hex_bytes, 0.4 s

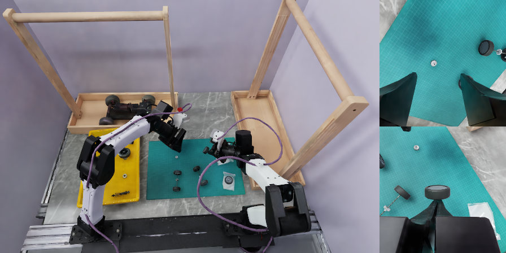R 100 872 459, -79 45 42, 43 -10 90, 1. L -60 881 497, 54 83 9, 63 -33 -70, 65. Camera 972, 1 82 57, 100 -1 0

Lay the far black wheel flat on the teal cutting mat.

8DD7F48DD80B7FF7FFFFF93083B73652F99F7723E7
